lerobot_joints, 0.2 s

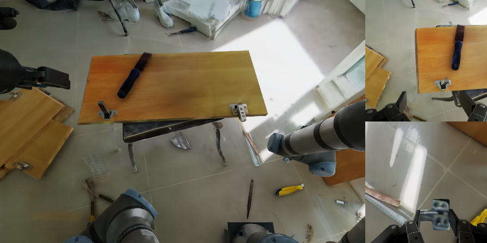R joints -111 -128 -129 -13 90 19, 373 -535 119, 0 0 -100, -65 -76 0, 50. L joints -45 -54 -111 -87 70 42, 376 306 675, 46 -3 -89, -1 -100 3, 87. Camera 104 2 1027, 45 -1 -89, 0 -100 1
{"right_j1.pos": -110.6, "right_j2.pos": -128.0, "right_j3.pos": -128.8, "right_j4.pos": -13.3, "right_j5.pos": 90.3, "right_j6.pos": 19.3, "right_grip.pos": 57, "left_j1.pos": -44.6, "left_j2.pos": -54.1, "left_j3.pos": -110.6, "left_j4.pos": -86.7, "left_j5.pos": 69.8, "left_j6.pos": 41.9, "left_grip.pos": 100}

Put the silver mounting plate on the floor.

{"right_j1.pos": -112.0, "right_j2.pos": -139.4, "right_j3.pos": -134.4, "right_j4.pos": 3.6, "right_j5.pos": 90.2, "right_j6.pos": 8.6, "right_grip.pos": 12, "left_j1.pos": -44.6, "left_j2.pos": -54.1, "left_j3.pos": -110.6, "left_j4.pos": -86.7, "left_j5.pos": 69.8, "left_j6.pos": 41.9, "left_grip.pos": 100}
